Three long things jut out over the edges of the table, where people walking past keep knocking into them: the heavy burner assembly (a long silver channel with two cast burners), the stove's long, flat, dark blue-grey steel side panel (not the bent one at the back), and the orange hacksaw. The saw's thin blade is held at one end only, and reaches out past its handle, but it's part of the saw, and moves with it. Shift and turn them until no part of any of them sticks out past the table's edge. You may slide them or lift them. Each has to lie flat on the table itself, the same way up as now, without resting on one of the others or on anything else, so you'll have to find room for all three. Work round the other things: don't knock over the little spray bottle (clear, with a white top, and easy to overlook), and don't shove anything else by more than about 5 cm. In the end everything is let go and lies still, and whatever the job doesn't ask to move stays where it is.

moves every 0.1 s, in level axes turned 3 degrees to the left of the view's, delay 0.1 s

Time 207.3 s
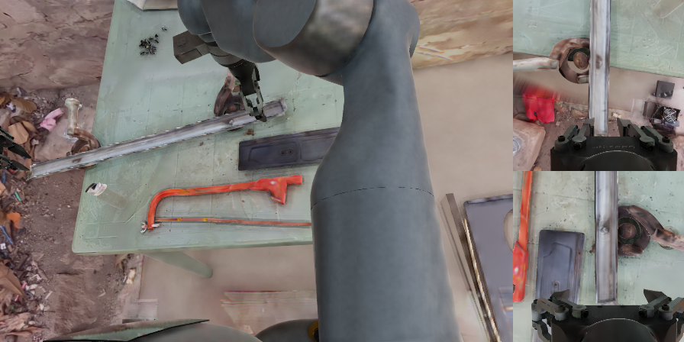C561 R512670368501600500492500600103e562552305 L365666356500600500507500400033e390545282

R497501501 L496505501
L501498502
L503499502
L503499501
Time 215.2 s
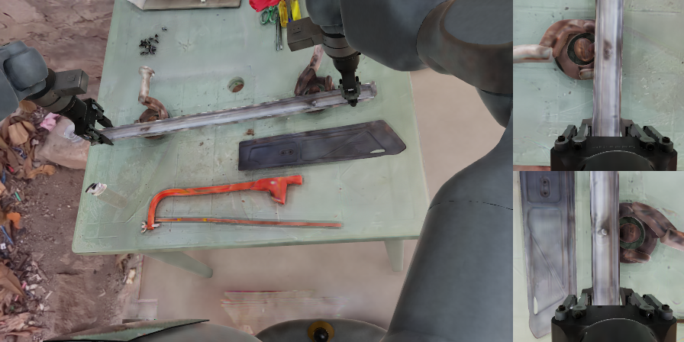C561 R559682366500600500505500600038e598564295 L411682372499600500496500400038e408555298

R501504497e498497502 L500503498
R501501498 L500503498
R500502498 L500502497
R501502498 L500502497
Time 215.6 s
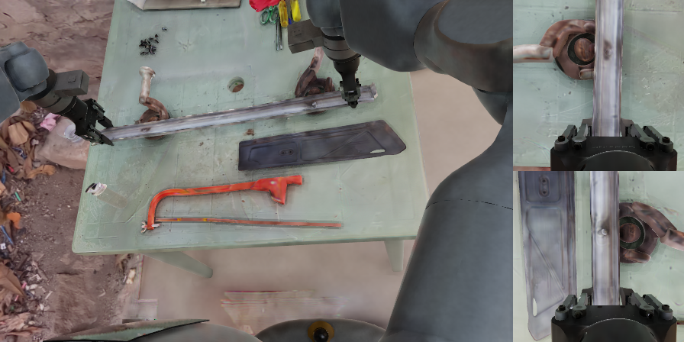C561 R559682366500600500505500600038e597564295 L411682373499600500496500400038e408555298

R501502498 L500502497
R500502498 L500502497
R500502498 L500502497
R500501498 L500502498
R500501498 L500502498
R500501498 L500502498
R500501498 L500502498
R500501498 L500502498
R500501498500500500528 L500502498500500500527
R500501499500500500528 L500502498500500500527
R500501499500500500525 L500501498500500500524
R500501500500500500509 L499499501500500500509
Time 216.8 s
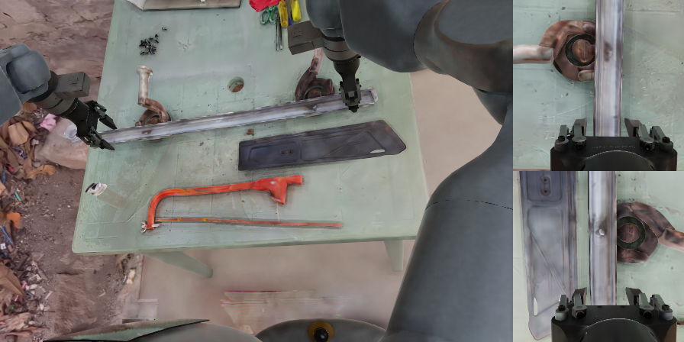C561 R559682365500600500504500600060e597564295 L412683372500600500495500400058e408555298

L499499502
L499499502
hold
hold
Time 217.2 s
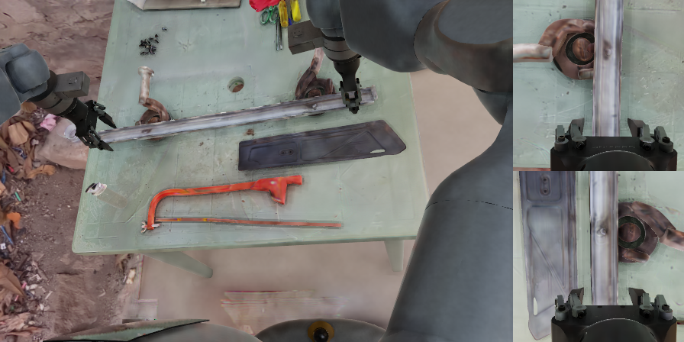C561 R559682365500600500504500600064e598563295 L411683372499600500495500400063e408555298

R500487500 L501486500
R500474500 L501473500
R501456500 L498458499
R502448496 L496452495
R507451483 L487454486
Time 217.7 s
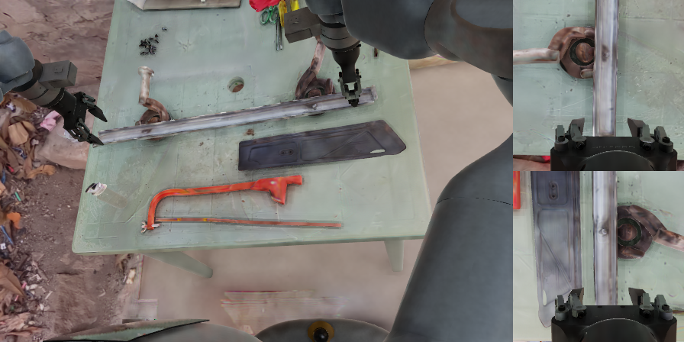C561 R560671364500600500505500600064e602557293 L410670372500600500496500400063e404548295

R512459471 L479461476e465478467
R513472467 L477475472e466488467
R510480471 L486483477
R505490483 L495492487
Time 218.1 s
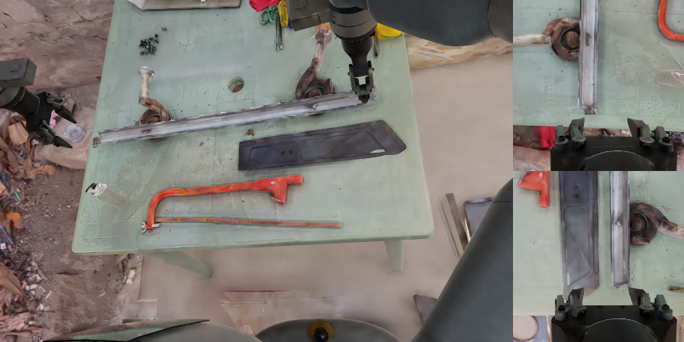C561 R566657354500600500505500600064e612547286 L402657363499600500496500400063e393539284

R501496494 L498497495
R499499499
hold
hold
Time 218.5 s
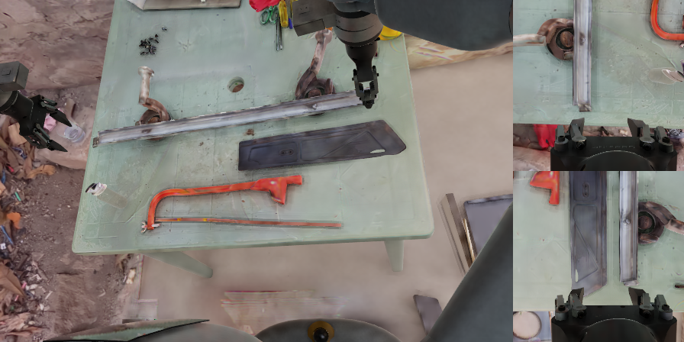C561 R566655351500600500504500600064e615545284 L401655361500600500495500400063e390538281

hold
hold
hold
hold
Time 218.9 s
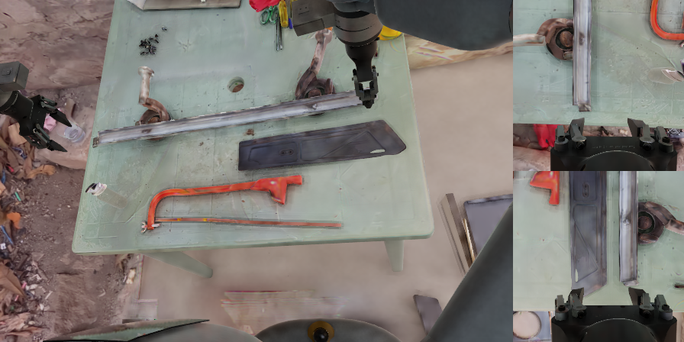C561 R566655351500600500504500600064e615545284 L401655361500600500495500400063e390538281

hold
hold
hold
hold
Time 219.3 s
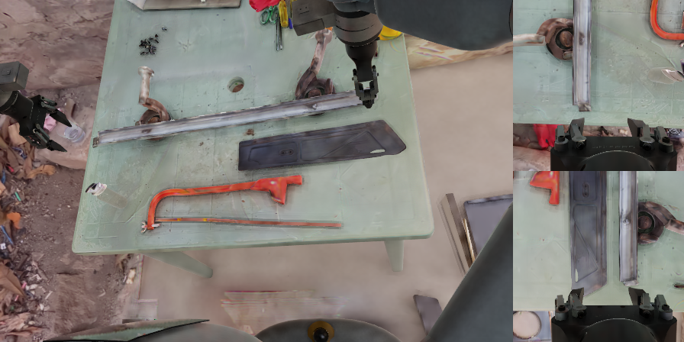C561 R566655351500600500504500600064e615545284 L401655361500600500495500400063e390538281

hold
hold
hold
hold
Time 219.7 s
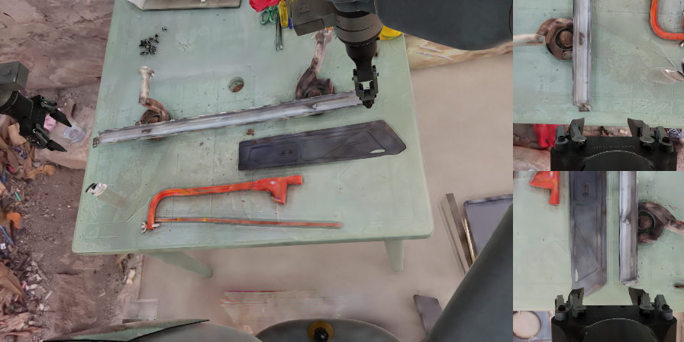C561 R566655351500600500504500600064e615545284 L401655361500600500495500400063e390538281

done
